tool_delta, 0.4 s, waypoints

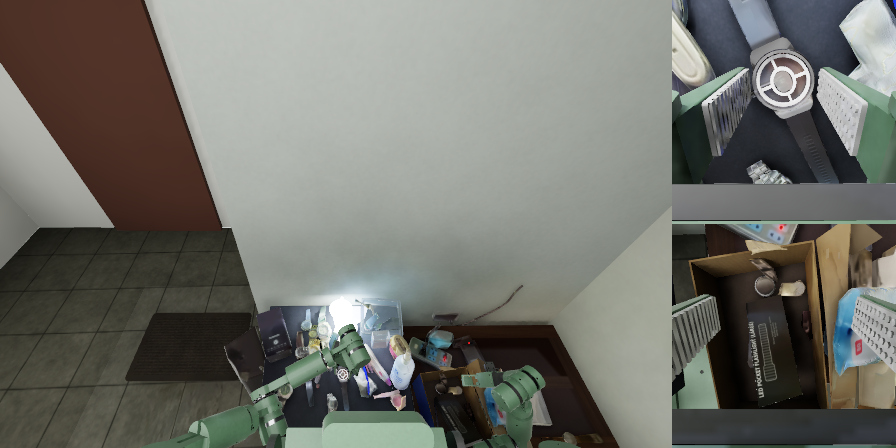R 505 1134 371, 1 96 29, 100 -1 -1, 85. L 50 1256 440, 0 100 -1, 95 0 -31, 48. Camera 1280, 1 71 71, 100 -2 0

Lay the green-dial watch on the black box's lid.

L500500471500501500522
